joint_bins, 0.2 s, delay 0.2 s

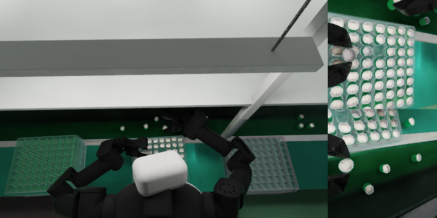R joints -45 -34 57 -105 -10 59 50, 453 -36 96, 10 49 -87, 98 -20 1, 30. L joints -13 46 -41 -135 -13 60 -64, 300 79 96, 1 -50 -86, -100 -4 1, 30. Camera 21 -14 1334, 41 -1 -91, -2 -100 0

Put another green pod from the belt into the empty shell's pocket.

133 122 130 116 128 126 127 50 149 143 152 129 141 109 132 54
